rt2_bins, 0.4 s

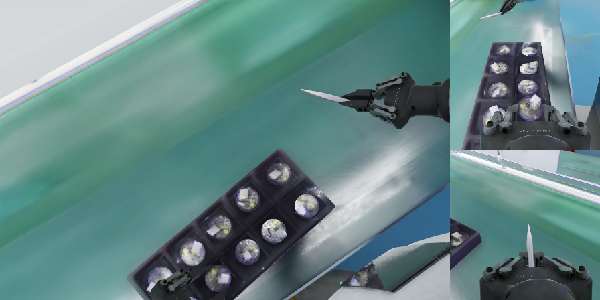R 361 -235 63, 63 50 -59, 63 -78 2, 9. L 226 121 52, 10 -74 -66, -99 -13 0, 42. Camera 136 163 967, 28 -18 -94, -54 -84 0

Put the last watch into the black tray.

0 123 110 113 138 121 121 255 128 128 128 128 128 128 189
